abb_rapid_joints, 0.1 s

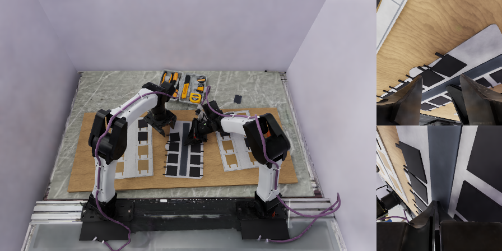R joints 28 114 63 -10 -40 41, 292 -7 32, 3 74 -67, -2 -67 -74, 0. L joints -29 120 99 -67 0 -76, 335 80 69, 3 -1 -100, 73 -68 3, 51. Camera -164 10 964, 50 -2 -86, -1 -100 2
T_ROB_R: MoveAbsJ [28.3,114.0,63.1,-10.1,-39.8,40.7], vmax, fine, tool0;
T_ROB_R: g_MoveTo 0.0;
T_ROB_L: MoveAbsJ [-29.0,120.4,99.0,-67.3,-0.4,-76.4], vmax, fine, tool0;
T_ROB_L: g_MoveTo 51.0;

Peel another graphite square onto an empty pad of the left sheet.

T_ROB_R: MoveAbsJ [28.0,114.4,63.0,-11.1,-38.2,40.0], vmax, fine, tool0;
T_ROB_L: MoveAbsJ [-32.3,124.1,105.7,-69.3,-0.4,-64.7], vmax, fine, tool0;
T_ROB_L: g_MoveTo 51.4;
